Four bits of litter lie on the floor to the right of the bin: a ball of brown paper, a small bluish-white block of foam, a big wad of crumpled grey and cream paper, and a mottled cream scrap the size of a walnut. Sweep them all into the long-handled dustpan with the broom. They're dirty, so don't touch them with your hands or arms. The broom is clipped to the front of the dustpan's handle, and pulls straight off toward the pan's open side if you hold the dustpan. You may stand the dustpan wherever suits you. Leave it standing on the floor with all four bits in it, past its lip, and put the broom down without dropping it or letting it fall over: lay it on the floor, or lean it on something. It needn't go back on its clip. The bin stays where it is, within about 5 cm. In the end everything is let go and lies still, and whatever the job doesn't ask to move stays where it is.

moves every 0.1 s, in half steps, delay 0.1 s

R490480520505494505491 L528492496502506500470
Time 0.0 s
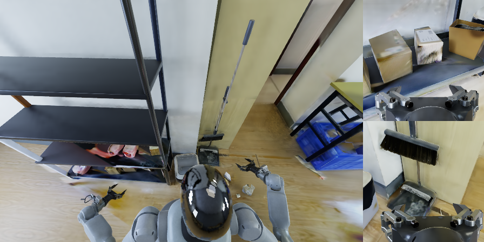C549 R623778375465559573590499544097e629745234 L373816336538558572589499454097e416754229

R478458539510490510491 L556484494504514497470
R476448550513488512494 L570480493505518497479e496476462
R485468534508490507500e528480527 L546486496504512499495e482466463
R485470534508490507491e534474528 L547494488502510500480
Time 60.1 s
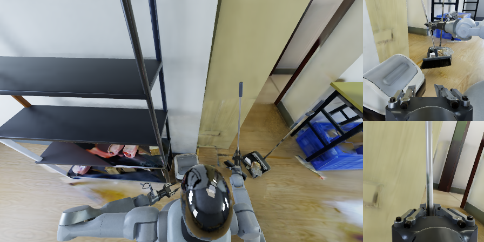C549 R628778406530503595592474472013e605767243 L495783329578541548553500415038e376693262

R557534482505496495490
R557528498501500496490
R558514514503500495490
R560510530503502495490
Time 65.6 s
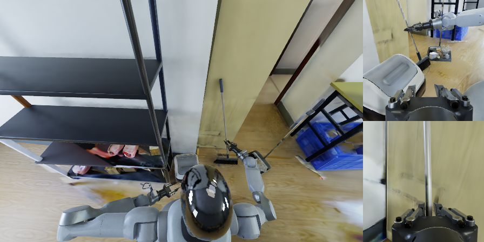C549 R604787433453520586586487550038e625755280 L495783329578541548553500415038e376693262

R498504498498498500521
R500506498498500500508
R499508496
R497506496
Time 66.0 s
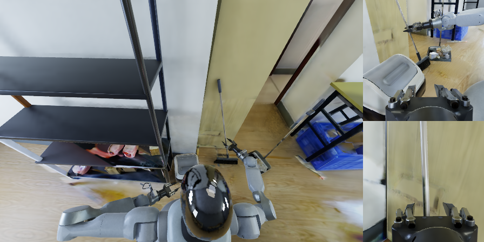C549 R604787433452521585585488551058e625755280 L495783329578541548553500415038e376693262

R498504498
hold
R513494475
R528488449
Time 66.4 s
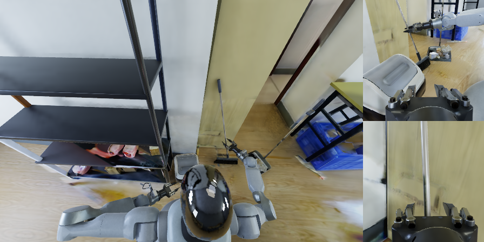C549 R604787431452521585585488551058e626755278 L495783329578541548553500415038e376693262

R530488457
R527482462
R524482458
R528488457
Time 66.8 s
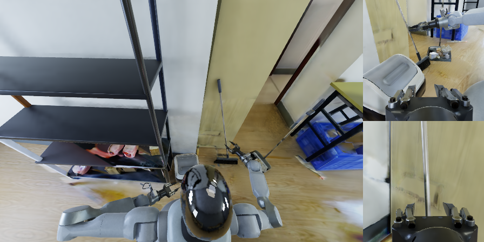C549 R610786422452521585585489551058e630753270 L495783329578541548553500415038e376693262

R515488476
R512490481
R512490479
R516492478
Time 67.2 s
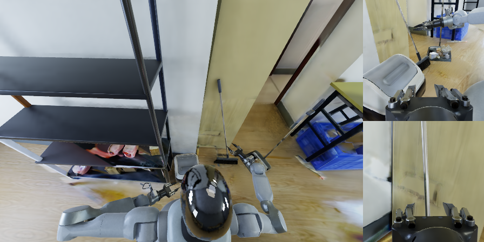C549 R612784417452521585585488551058e632751265 L495783329578541548553500415038e376693262

R511490483
R509492486
R507494486
R510494488
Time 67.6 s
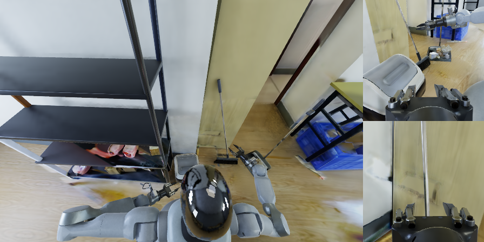C549 R614783413452521585585488551058e633750261 L495783329578541548553500415038e376693262

R508494488
R508494490
R503496495
R502496500e494506499
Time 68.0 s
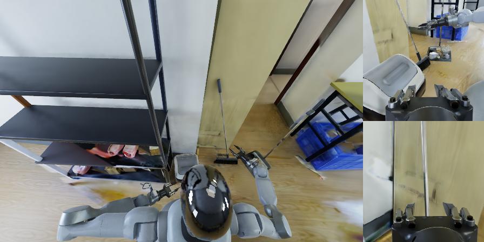C549 R616783412452521585585488551058e633749260 L495783329578541548553500415038e376693262

hold
hold
hold
hold
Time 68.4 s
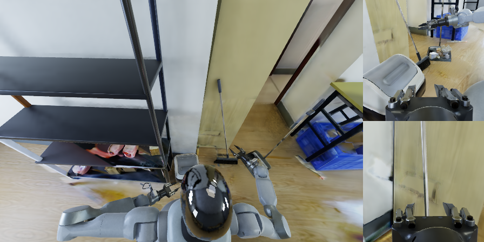C549 R616783411452521585585488551058e633750260 L495783329578541548553500415038e376693262

hold
hold
hold
hold
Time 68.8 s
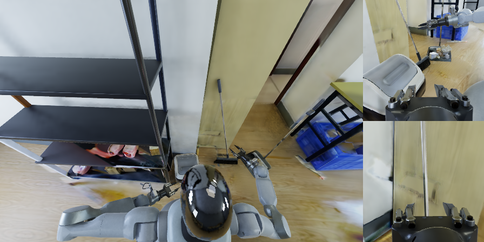C549 R616783412452521585585488551058e633750260 L495783329578541548553500415038e376693262

hold
hold
hold
hold
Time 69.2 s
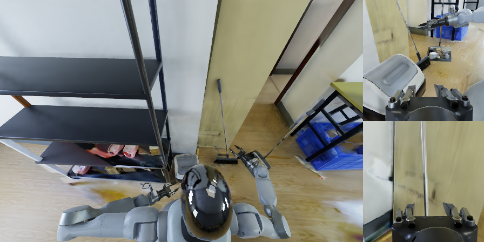C549 R616783412452521585585488551058e633750260 L495783329578541548553500415038e376693262

hold
hold
hold
hold
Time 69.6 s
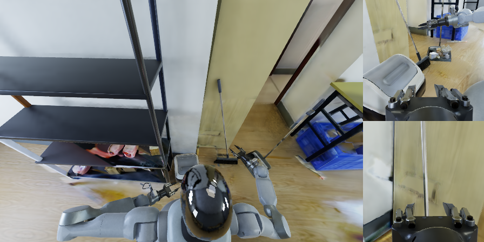C549 R616783412452521585585488551058e633750260 L495783329578541548553500415038e376693262

done
